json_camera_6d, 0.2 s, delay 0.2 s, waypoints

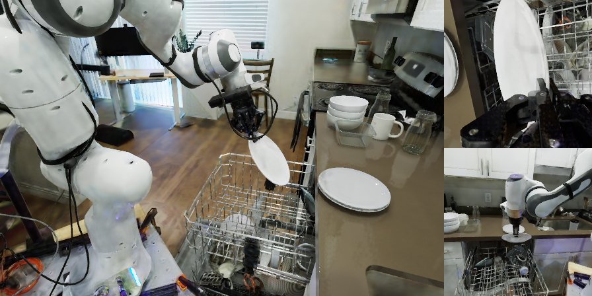R 105 -31 811, 32 92 23, -82 15 55, 6. Camera 489, 0 -88 -48
{"arm": {"position": [0.105, -0.031, 0.811], "rotation": [-0.471, 0.362, -0.805, -0.823, 0.148, 0.548], "gripper": 0.006}}

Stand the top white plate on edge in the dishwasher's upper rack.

{"arm": {"position": [0.078, -0.016, 0.832], "rotation": [-0.419, 0.390, -0.820, -0.899, -0.053, 0.434], "gripper": 0.000}}
